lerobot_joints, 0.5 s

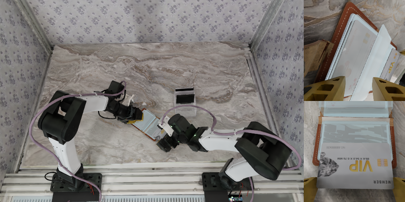R joints 50 82 25 5 -1 -2, 201 -66 21, 37 47 -80, 79 -62 1, 84. L joints -26 108 54 -19 44 -24, 272 57 28, -9 -71 -70, -9 -69 71, 28. Camera -166 -7 970, 50 0 -87, 0 -100 -1
{"right_j1.pos": 49.5, "right_j2.pos": 82.3, "right_j3.pos": 24.6, "right_j4.pos": 4.6, "right_j5.pos": -1.3, "right_j6.pos": -1.7, "right_grip.pos": 91, "left_j1.pos": -25.7, "left_j2.pos": 108.1, "left_j3.pos": 53.8, "left_j4.pos": -18.9, "left_j5.pos": 43.5, "left_j6.pos": -24.0, "left_grip.pos": 30}

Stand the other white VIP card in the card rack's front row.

{"right_j1.pos": 49.6, "right_j2.pos": 80.9, "right_j3.pos": 26.0, "right_j4.pos": 2.7, "right_j5.pos": -1.0, "right_j6.pos": -1.8, "right_grip.pos": 87, "left_j1.pos": -26.0, "left_j2.pos": 106.1, "left_j3.pos": 55.0, "left_j4.pos": -23.3, "left_j5.pos": 42.4, "left_j6.pos": -24.6, "left_grip.pos": 30}
